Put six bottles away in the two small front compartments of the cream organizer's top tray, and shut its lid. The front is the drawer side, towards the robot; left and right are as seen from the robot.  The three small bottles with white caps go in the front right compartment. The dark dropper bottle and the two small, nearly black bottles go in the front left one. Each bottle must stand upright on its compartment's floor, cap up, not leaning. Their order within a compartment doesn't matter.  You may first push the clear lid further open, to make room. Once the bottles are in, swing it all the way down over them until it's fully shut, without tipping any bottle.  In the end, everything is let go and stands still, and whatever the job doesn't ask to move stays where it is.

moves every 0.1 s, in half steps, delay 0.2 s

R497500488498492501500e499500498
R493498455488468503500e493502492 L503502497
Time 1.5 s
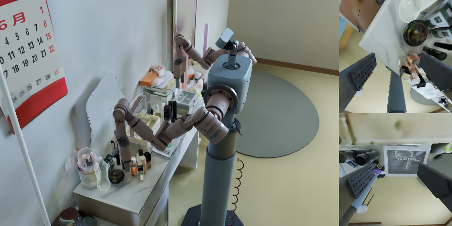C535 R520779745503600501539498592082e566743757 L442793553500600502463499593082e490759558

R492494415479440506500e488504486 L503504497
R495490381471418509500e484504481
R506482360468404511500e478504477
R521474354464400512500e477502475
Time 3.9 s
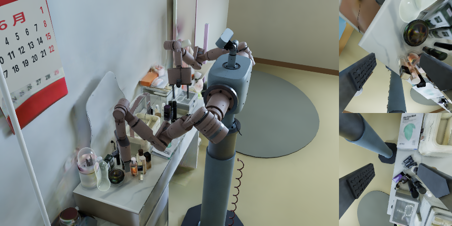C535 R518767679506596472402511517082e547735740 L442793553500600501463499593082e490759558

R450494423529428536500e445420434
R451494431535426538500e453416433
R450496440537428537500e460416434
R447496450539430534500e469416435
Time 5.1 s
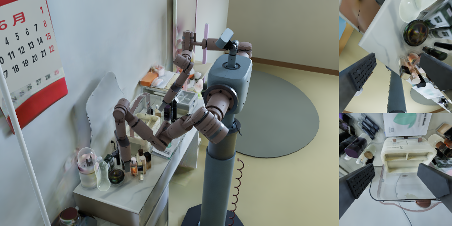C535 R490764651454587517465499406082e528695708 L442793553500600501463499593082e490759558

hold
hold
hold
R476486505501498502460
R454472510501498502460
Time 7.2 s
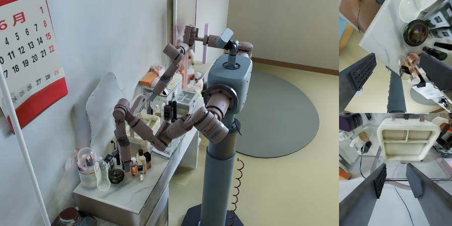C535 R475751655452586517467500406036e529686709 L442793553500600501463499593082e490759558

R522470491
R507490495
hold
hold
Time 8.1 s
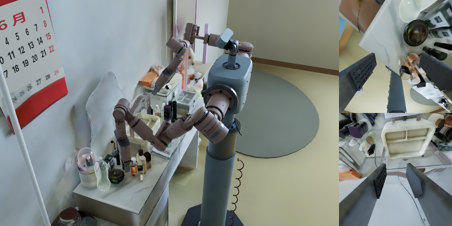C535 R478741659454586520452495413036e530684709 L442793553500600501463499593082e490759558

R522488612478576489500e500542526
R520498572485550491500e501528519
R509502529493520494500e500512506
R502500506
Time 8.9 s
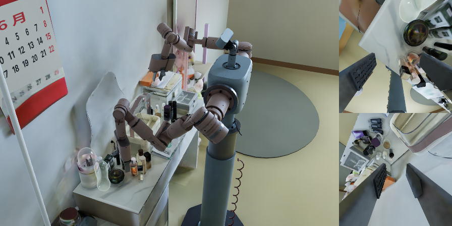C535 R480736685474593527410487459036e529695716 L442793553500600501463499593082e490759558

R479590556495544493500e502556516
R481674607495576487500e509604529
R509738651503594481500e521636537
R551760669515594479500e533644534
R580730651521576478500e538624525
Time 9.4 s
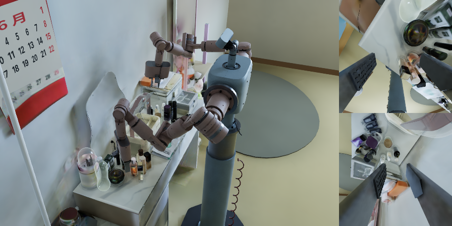C535 R477766704495594532401492507036e531710720 L442793553500600501463499593082e490759558

R573652600517546484500e530582516
R538564541508518493500e516536507
R509514507
hold
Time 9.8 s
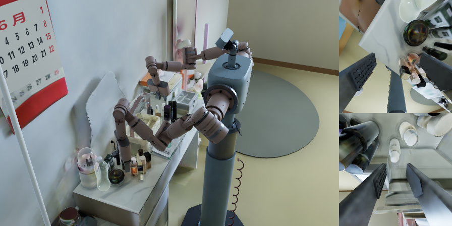C535 R489798726518589541409499542036e536729724 L442793553500600501463499593082e490759558

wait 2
L495506487496496501500e501506493
L480520450482486509500e507522475
L464538396464476519500e518544449
L452544345448470527500e529562423
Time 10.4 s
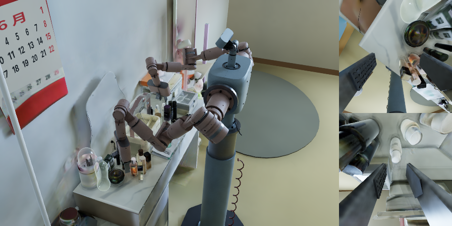C535 R490799727519589541410499543036e537730724 L441794551499600499461501592082e491761556

L444534309436470539500e541570399
L439508296427478549500e557574380
L438478309421492556500e568568365
L437450349422510557500e580556356
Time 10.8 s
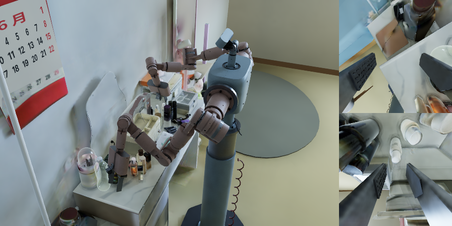C535 R490799727519589541410499543036e537730724 L429801518479589459439521577082e497772540

L440436410426532558500e589542352
L449440482435550552500e593524352
L469462547446564541500e590506360
L494490597458572530500e583492374
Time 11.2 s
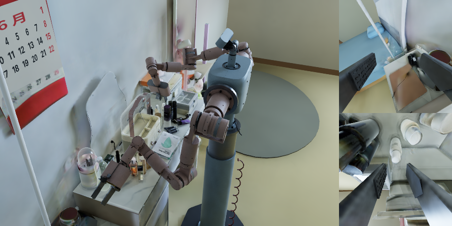C535 R490799727519589541410499543036e537729724 L415789493442540429435530570082e513783512

L519518622470572516500e571482392
L541536622479564506500e555478413
L546538598487548501500e539480437
L535530559493530499500e522486463
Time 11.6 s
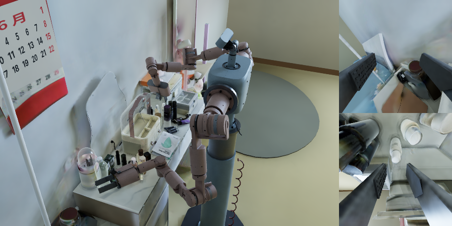C535 R490799727519589541410499543036e537729724 L416789517406508466472540587082e529781487

L515512522497512499500e509494485
L504504505
hold
hold
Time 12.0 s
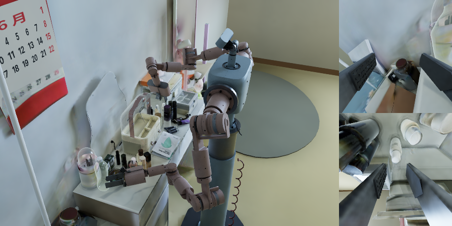C535 R490799727519589541410499543036e537729724 L421793525403509478484543589082e533779480

hold
L497498497498500501500e499498496
L488494487494504502500e497490482
L477486475491510504500e495478461
L466478464485514506500e489464442
L458472459479518506500e484452429
L449464458474524506500e478436418
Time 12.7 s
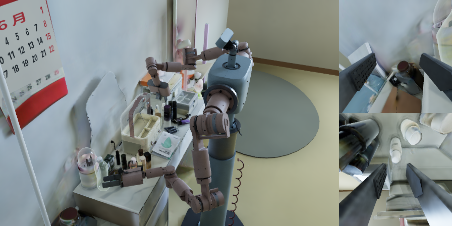C535 R490799727519589541410499543036e537729724 L417791522402506483487546588082e532776475

L444454462470528506500e473420412
L441446472467532505500e464406411
L441438487465538503500e457392414
L444434505461542501500e451380423
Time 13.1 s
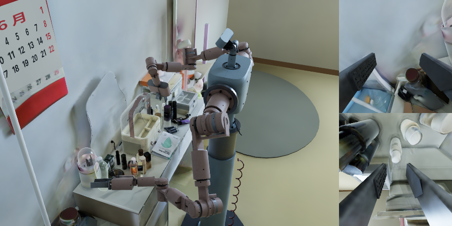C535 R490799727519589541410499543036e537729724 L406783514400500500500561579082e527762459

L448436525458544498500e441372435
L455438548457546496500e431366452
L468446569457546494500e425362470
L481456585455546490500e422364488
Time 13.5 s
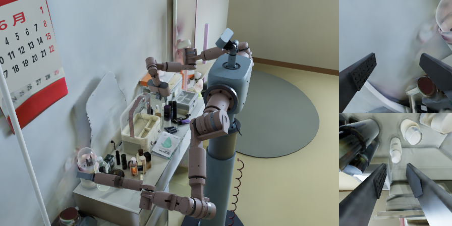C535 R490799727519589541410499543036e537729724 L394769518406506533524581553082e515734444

L493468600454546488500e419368507
L507478609454546488500e417376523
L520490613455544486500e418386537
L532502612456540488500e423400549
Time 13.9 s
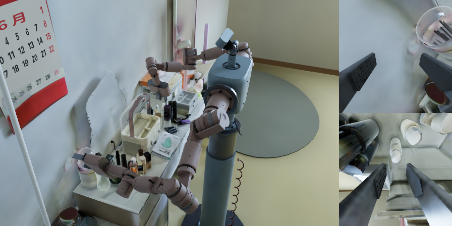C535 R490799727519589541410499543036e537729724 L392762534420525554541589520082e502711443

L543512608459536489500e426414558
L548512597464532486500e436426560
L548512586472526485500e447442560
L546518572467528498500e452456558
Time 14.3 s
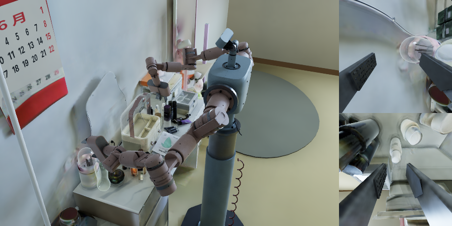C535 R490799727519589541410499543036e537729724 L399763556440549563550584482082e487692452

L543516558478520494500e462464550
L532512541483516496500e474476536
L519506525492506497500e484486524
L508504510e493494509
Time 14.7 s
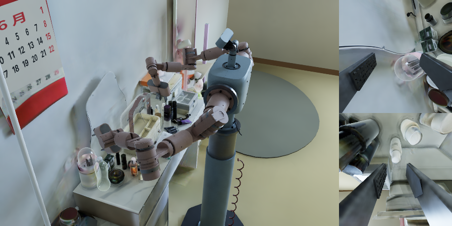C535 R490799727519589541410499543036e537729724 L409766570454565561549576457082e478683462

hold
hold
hold
hold
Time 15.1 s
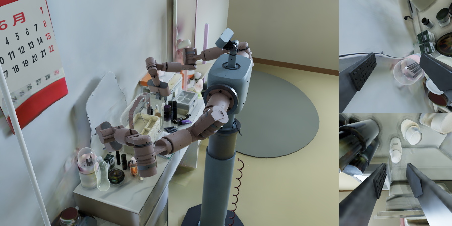C535 R490799727519589541410499543036e537729724 L410766571455565561549575456082e475681466

L503510503491508504500e493498509
L513540510468526513500e475494534
L524574523444548522500e452494569
L532600537429568533500e437502601
L538608556424582537500e429520624
L543606573425588539500e433540639
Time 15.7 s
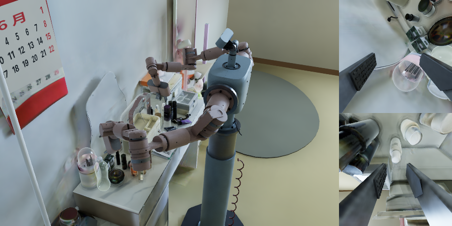C535 R490799727519589541410499543036e537729724 L413776574460576551524562426082e470681474

L547594589435584537500e445558641
L549576595448574532500e459566629
L545556585464558523500e477560602
L533534560482534514500e489540565
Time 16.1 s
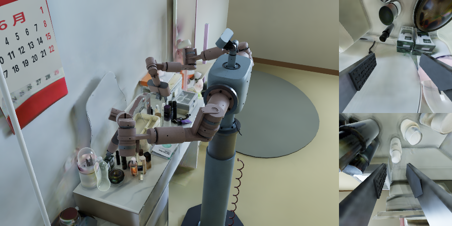C535 R490799727519589541410499543036e537729724 L421797590461587531453510412082e458689501

L515516526493512505500e496518527
L505504507
hold
hold
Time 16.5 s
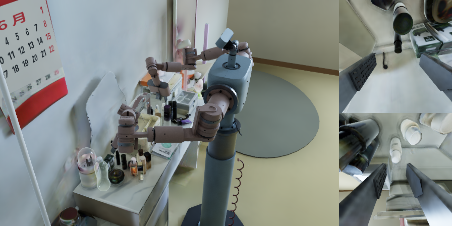C535 R490799727519589541410499543036e537729724 L425801598460587529440500420082e456695512

hold
L500500500500500500460
L500500500500500500460
L500500500500500500473
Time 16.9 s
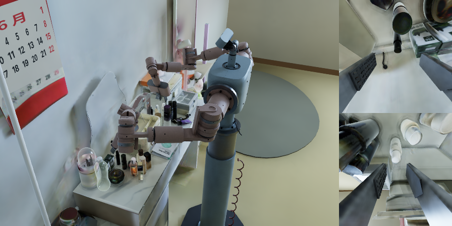C535 R490799727519589541410499543036e537729724 L425801597460587529440500420070e456695512

L500500500500500500485
L500500500500500500493
hold
hold
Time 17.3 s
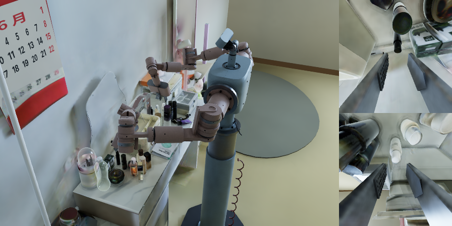C535 R490799727519589541410499543036e537729724 L425801597460587529440500420034e456696512

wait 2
L496512501
L494524502
L494528502
L498518501
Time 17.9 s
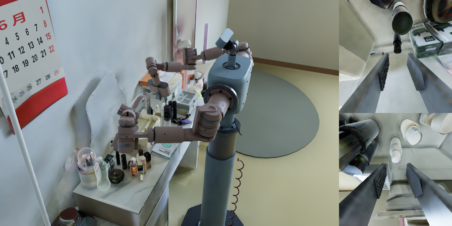C535 R490799727519589541410499543036e537729724 L424802598460587529440500420033e455696512

L500520500
L498526501
L498530501
L500520500
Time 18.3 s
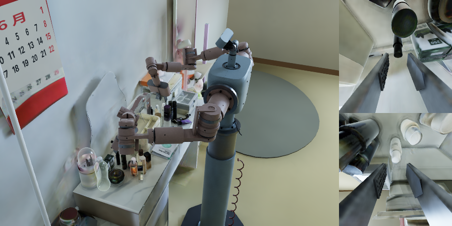C535 R490799727519589541410499543036e537729724 L423806598460587529440500420033e455699513

L503518501
L501520502
L500514500500502500479
L500506500500500500479
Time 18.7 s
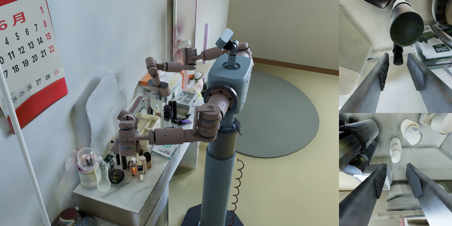C535 R490799727519589541410499543036e537729724 L423811598460587529440500420033e455702514

L500500500500500500491
L500500500500500500495
L500500500500500500495
L500500500500500500495
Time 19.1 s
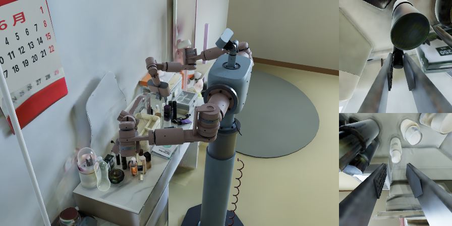C535 R490799727519589541410499543036e537729724 L423812599460587530440500420018e455702514

L500490500500500500505
L500480500
L500458500
L500442500
L498450501
L498466501
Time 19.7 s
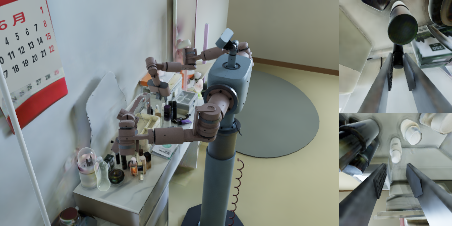C535 R490799727519589541410499543036e537729724 L423807598460587529440499420018e455700514

L515456500502490495500e503484490
L535440501506480487500e503476490
L548432502505478485500
L549432499503478486500
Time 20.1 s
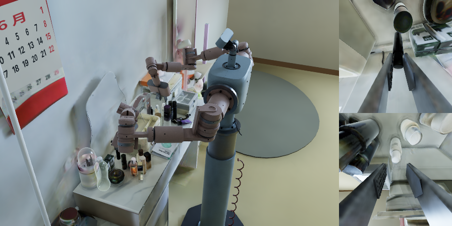C535 R490799727519589541410499543036e537729724 L426798598462588528445502417018e456694512

L554434495504480488500
L556434490502482488500
L559436485499484487500
L559438480499484487500e507474491
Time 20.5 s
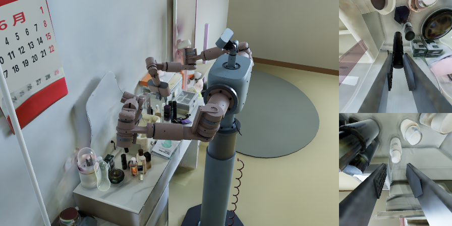C535 R490799727519589541410499543036e537729724 L437785596467591524460509409018e457687511

L563440475497486488500e507476491
L564442472496488489500
L536464483498492494500
L509486496
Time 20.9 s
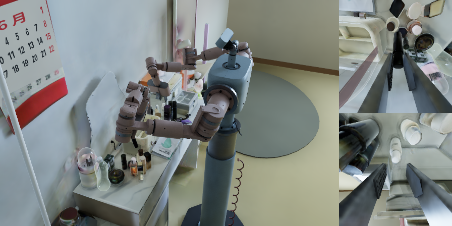C535 R490799727519589541410499543036e537729724 L452771591474595518473511404017e458680509

hold
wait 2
L509502505498498501500e498504516
L529508518491494499500e493514557
L558514532485490500500e491526605
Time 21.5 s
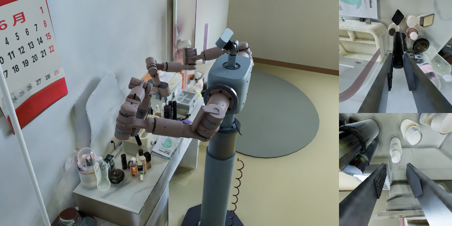C535 R490799727519589541410499543036e537729724 L454769591474595518474511404018e459678511

L584514544482486499500e495540638
L599510546483488500500e506550644
L592506541487490501500e516548625
L567502527493496499500e515534580
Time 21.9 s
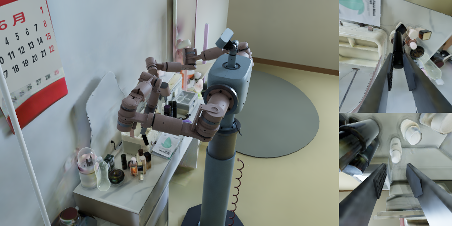C535 R490799727519589541410499543036e537729724 L466771596472596505485501401017e458683529

L530500511e507516534
L508500503
hold
hold
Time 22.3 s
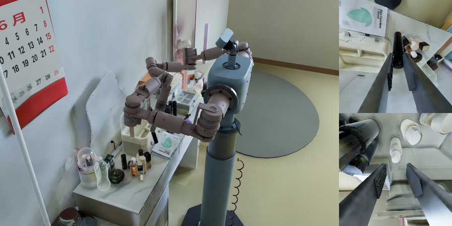C535 R490799727519589541410499543036e537729724 L476771601473596500488496401017e460689545

hold
L492502512500494504500e505502517
L476506538500482515500e517506553
L463508564502470525500e534510590
L462508578502466532500e548514608
L473504571504468531500e553514599
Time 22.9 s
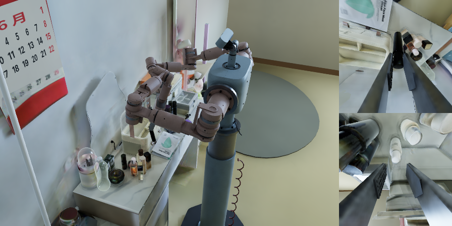C535 R490799727519589541410499543036e537729724 L473771606466594497499497400017e462690551

L487500548504480520500e540510566
L497500520501494508500e518506527
L500500504
hold
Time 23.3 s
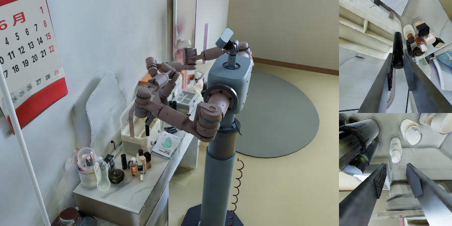C535 R490799727519589541410499543036e537729724 L468772618451587492518501402017e470692568

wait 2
L489500504502500506500
L478502509502500510500
L474504510503500512500
L478504509502500510500
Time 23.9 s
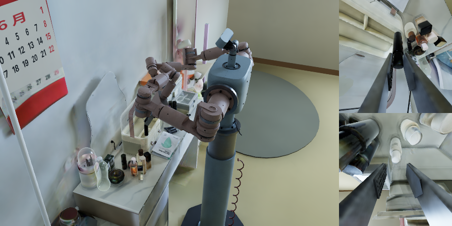C535 R490799727519589541410499543036e537729724 L465772619448585492519502402017e471693568

L486510503
L494518502
L496522500
L497524497499500496500
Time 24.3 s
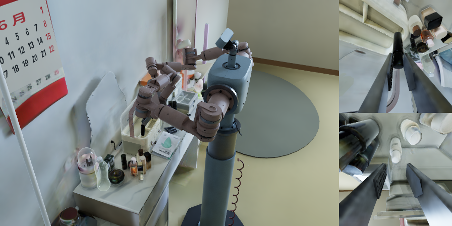C535 R490799727519589541410499543036e537729724 L462773620444582493518504402017e471693569

L494526496498500494500
L491526493497500493500
L493526494497500493500
L494526496500498494500
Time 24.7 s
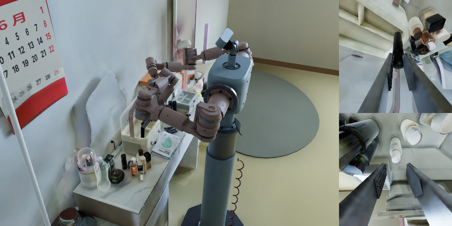C535 R490799727519589541410499543036e537729724 L461778620446584492518503402017e471696569

L497524499
L500520500
L500512500499500498514
L500504500500500500507
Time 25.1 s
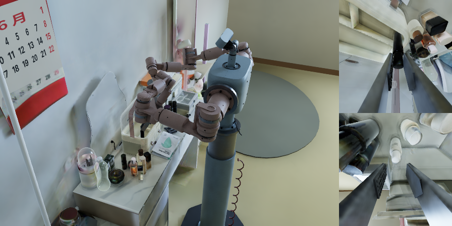C535 R490799727519589541410499543036e537729724 L460783619449586491519501402017e470699567

hold
hold
hold
hold
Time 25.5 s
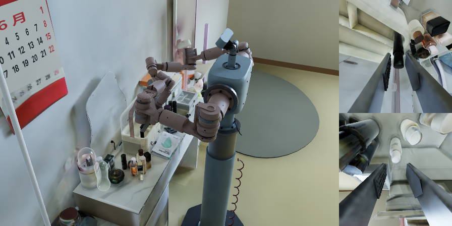C535 R490799727519589541410499543036e537729724 L460784619449586491519501402025e470700567

hold
L506488500
L514476503
L526460505
L533446506
L535438507500502500517
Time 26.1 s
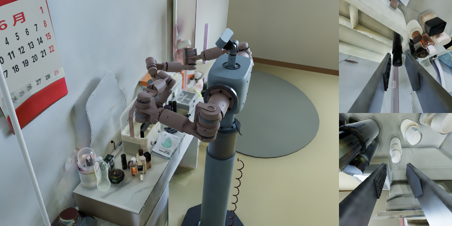C535 R490799727519589541410499543036e537729724 L461781619449585490520501402025e470698568

L536438509500502500517
L522462506500500500506
L508488503
hold
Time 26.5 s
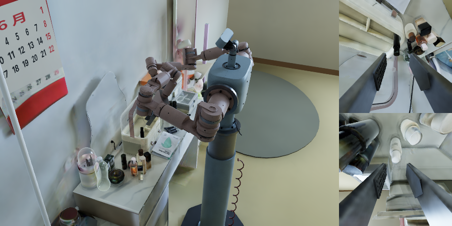C535 R490799727519589541410499543036e537729724 L468770620449586491519501402042e472692571

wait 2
L499506492499504496500e491508489
L496526469495512487500e468534459
L495550439495522476500e445568419
L493566412494528470500e434596380
